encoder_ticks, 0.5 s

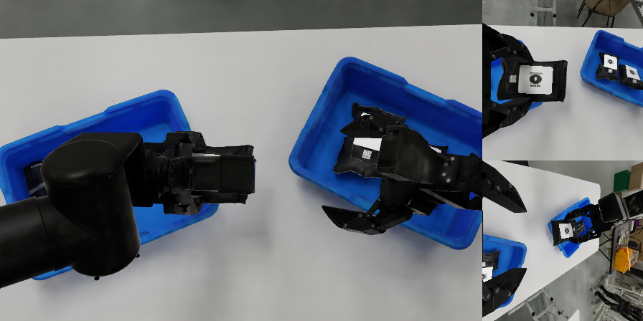R joints -21 -54 45 -110 -17 21 29, 408 -100 223, 33 66 -67, 94 -28 19, 103. L joints -55 39 -85 -106 -1 55 -32, 433 84 154, 31 -23 -92, -94 6 -33, 68. Camera 138 27 1024, 34 -1 -94, -3 -100 0
1814,1432,2561,794,1859,2290,2379,103,1428,2490,1084,840,2036,2673,1689,68

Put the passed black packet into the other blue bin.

1761,1499,2609,863,1916,2258,2415,103,1402,2423,1062,879,2015,2625,1686,52
